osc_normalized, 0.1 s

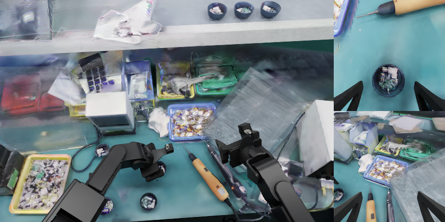R 445 -210 244, 84 27 -47, 33 -94 3, 84. L 432 27 68, 10 -40 -91, -97 -26 1, 77. Camera 111 13 940, 54 -4 -84, -7 -100 0

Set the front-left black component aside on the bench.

[-0.014, 0.095, -0.070, -0.016, 0.016, -0.035, -0.83, -0.037, 0.097, 0.042, 0.005, 0.004, 0.017, -0.84]
